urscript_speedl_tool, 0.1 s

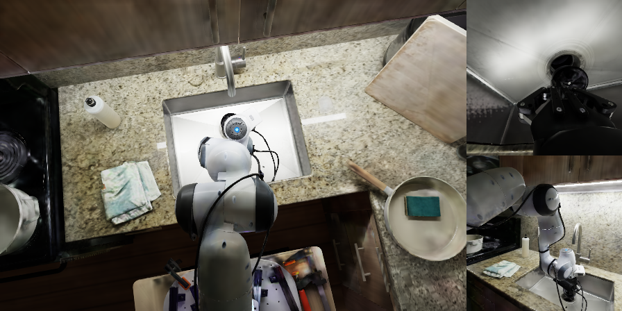R 31 1222 398, 6 94 34, -98 0 18, 8. Camera 1115, 0 98 21, 100 0 0

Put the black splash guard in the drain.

speedl(in_tool([0.011, 0.006, 0.038, 0.00, 0.00, 0.00]), a=5)
rq_move(255)
